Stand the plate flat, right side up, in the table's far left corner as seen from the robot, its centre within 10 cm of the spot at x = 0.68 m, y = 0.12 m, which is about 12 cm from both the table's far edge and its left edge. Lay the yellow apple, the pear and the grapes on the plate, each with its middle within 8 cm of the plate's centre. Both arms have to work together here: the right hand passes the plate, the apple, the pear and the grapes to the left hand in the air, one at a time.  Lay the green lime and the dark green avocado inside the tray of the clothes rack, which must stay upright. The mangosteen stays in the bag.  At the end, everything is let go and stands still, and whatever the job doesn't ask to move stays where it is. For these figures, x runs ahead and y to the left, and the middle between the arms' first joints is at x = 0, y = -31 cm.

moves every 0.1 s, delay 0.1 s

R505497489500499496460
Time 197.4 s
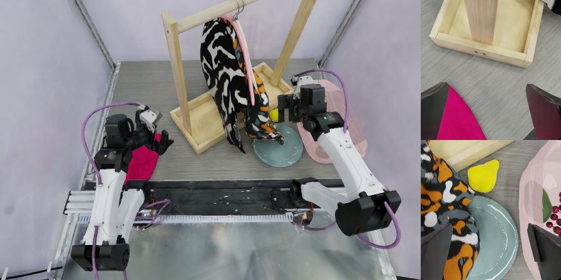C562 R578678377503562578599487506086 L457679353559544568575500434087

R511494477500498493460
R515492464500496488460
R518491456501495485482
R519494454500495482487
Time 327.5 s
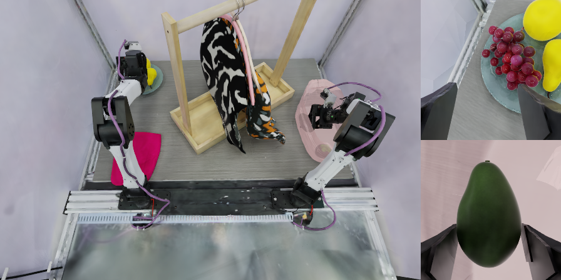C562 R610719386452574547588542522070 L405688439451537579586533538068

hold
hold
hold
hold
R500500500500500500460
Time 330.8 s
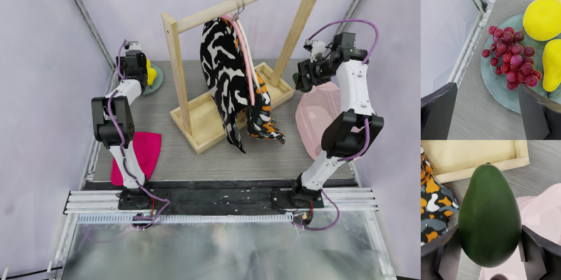C562 R592674407475581553592503538060 L405688439451537579586533538068

R485508520495506487490
R487512520496508486490
R491515519496510485490
R488515526497511484490
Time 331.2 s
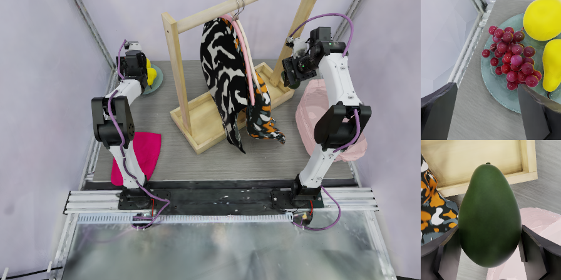C562 R583677414484585550592495538060 L405688439451537579586533538068

R490513522498509486490
R492518520498510486490
R498521519499512485490
R497523525501513483490
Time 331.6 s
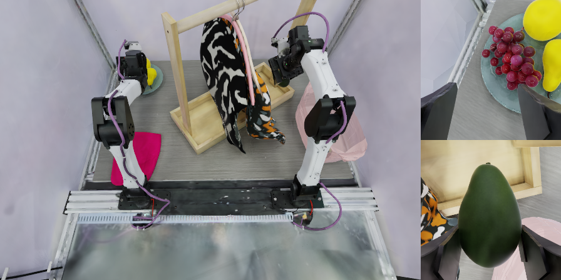C562 R575683421493588547593488535060 L405688439451537579586533538068

R497520521501511486490
R501524522502512486490
R508525524504513486490
R511528528506514485490
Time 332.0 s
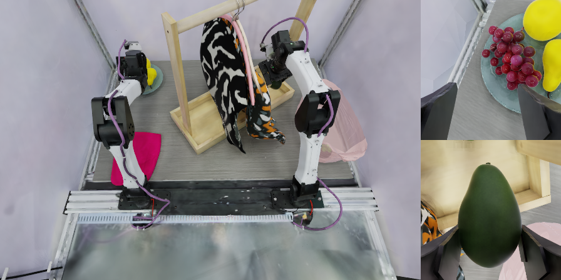C562 R571693426504590544593480531060 L405688439451537579586533538068

R510522524506511487490
R512524521506510488490
R515522519506509489490
R517520518506509489490
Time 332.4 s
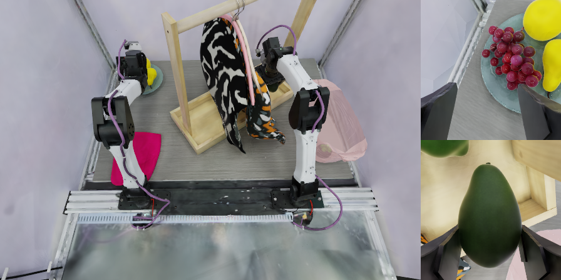C562 R571702431513589544593473525060 L405688439451537579586533538068

R517526512504508490490
R516528506502507492490
R514526503502506493490
R513517504503505493490
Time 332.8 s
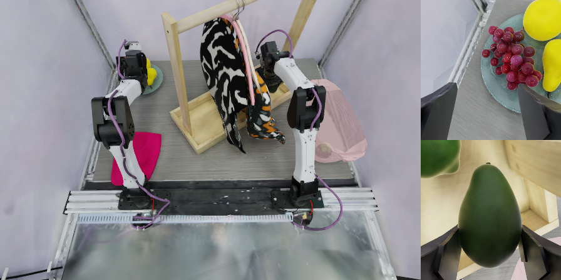C562 R572710433517588544593470523060 L405688439451537579586533538068

R513514505503505494490
R513513504503505494490
R512515502502505494490
R513517500501505494490
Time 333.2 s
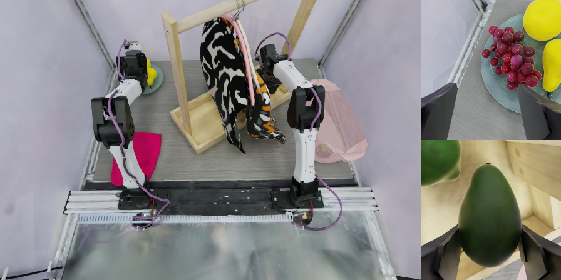C562 R572712434517587546593470522060 L405688439451537579586533538068

R513516500501505493490
R513515501501505493490
R513513500501504494490
R512511500501504494490
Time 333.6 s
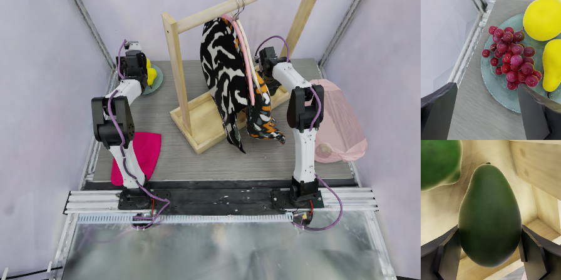C562 R572715434518587546593470521060 L405688439451537579586533538068

R512508499501504494490
R512505500501504494490
R512505500501504494490
R513505499501504494490
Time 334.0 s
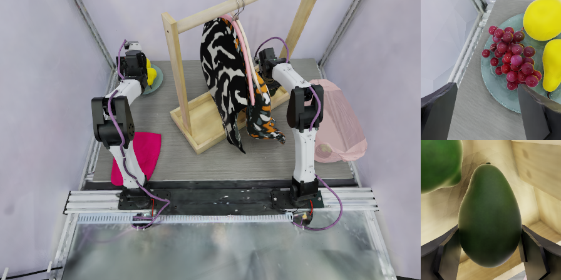C562 R572716434518587546593469521060 L405688439451537579586533538068

R512505499501504494490
R509503499500503496490
R506500501501503497490
R504499501
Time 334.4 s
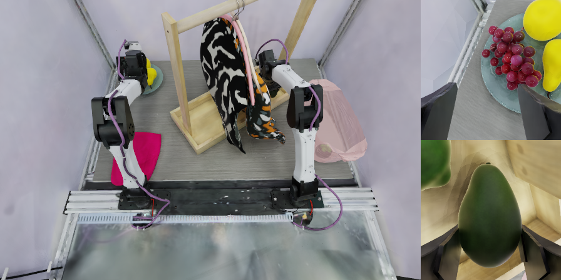C562 R575717433523586546592465519060 L405688439451537579586533538068

R502499501
hold
hold
hold
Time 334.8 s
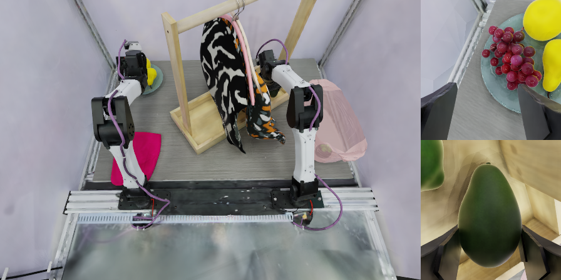C562 R575717434525585546592464517060 L405688439451537579586533538068

R499500500499499501517
R499500500499499501517
R499500500499499501516
R498499500
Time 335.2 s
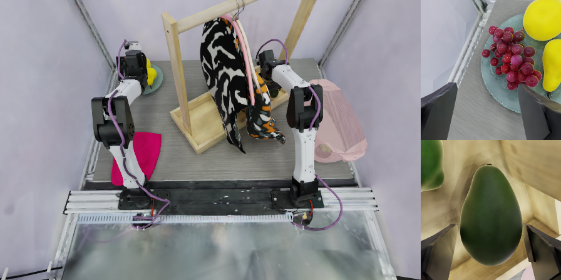C562 R575717434525585546592464517076 L405688439451537579586533538068

R498499500
R498499500
R498498500
R496488497
R495479494
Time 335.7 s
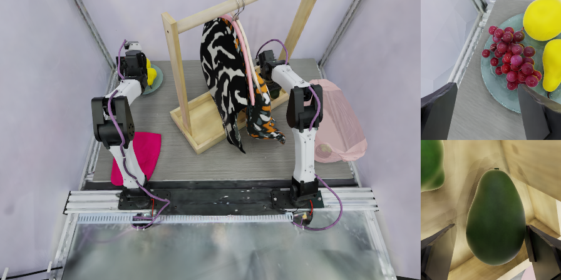C562 R575717434524586546592464518076 L405688439451537579586533538068

R494466490
R494456487
R492440486
R491425486503500500500
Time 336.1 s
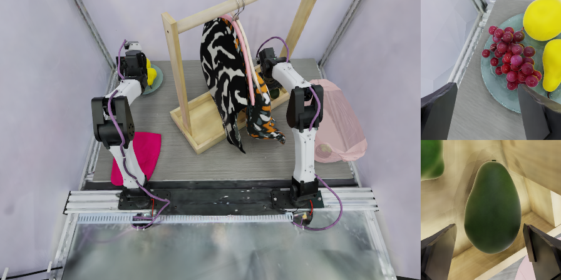C562 R575713432525587542592465519076 L405688439451537579586533538068

R491416487504500501500
R493415486504501500500
R497438484
R500464483
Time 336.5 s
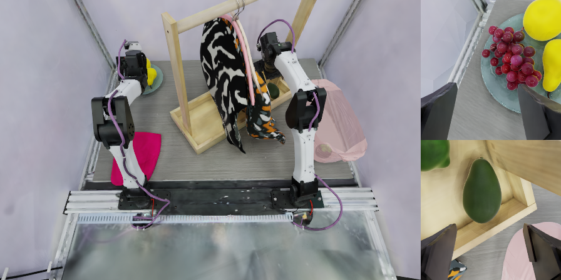C562 R572689433522584550592465517076 L405688439451537579586533538068

R502492482495501498500
R501499485496501498500
R500496491
R500496493
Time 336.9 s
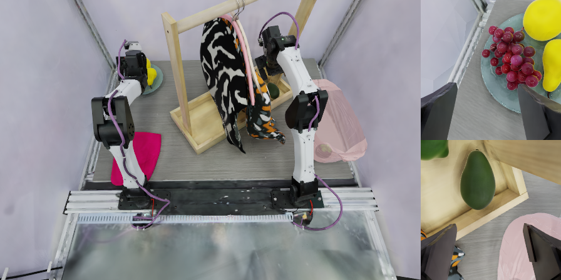C562 R572688430523586546592466518076 L405688439451537579586533538068

R500495494
R500493495
R500488498
R501488499
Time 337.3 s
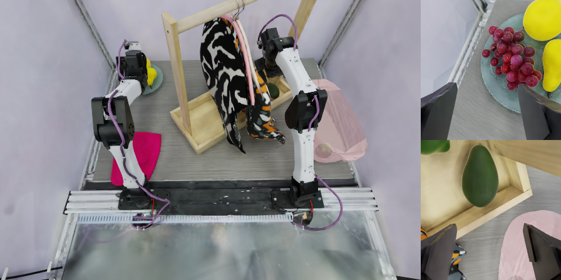C562 R572689429524586545592465518076 L405688439451537579586533538068

R502492500
hold
R501504501
R500506501
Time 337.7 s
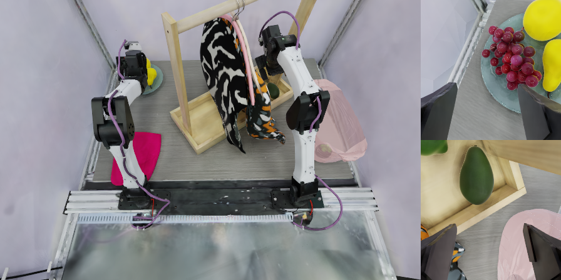C562 R572686428524585547592464517076 L405688439451537579586533538068

R500506501
R500505501
R500505501
R500504501
R500504501
R500503502
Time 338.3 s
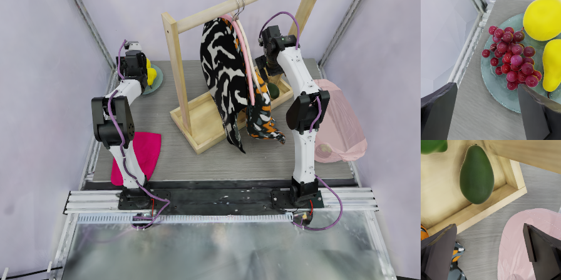C562 R572686428524585546592464517076 L405688439451537579586533538068

R500503502
R500502502
R500503502
R500502502
R500502502
R500502502
R500502501
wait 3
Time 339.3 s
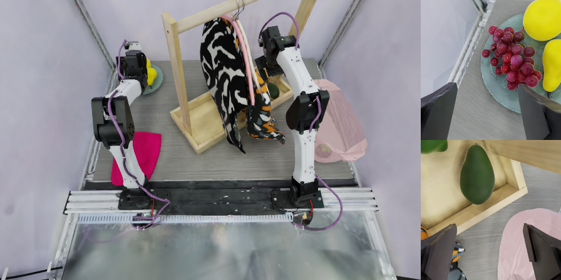C562 R572687428524585546592464517076 L405688439451537579586533538068

hold
hold
hold
hold
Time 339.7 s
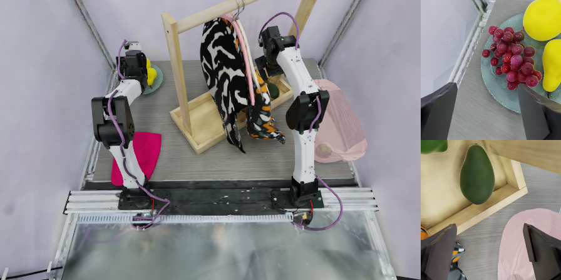C562 R572687428524585546592464517076 L405688439451537579586533538068

done
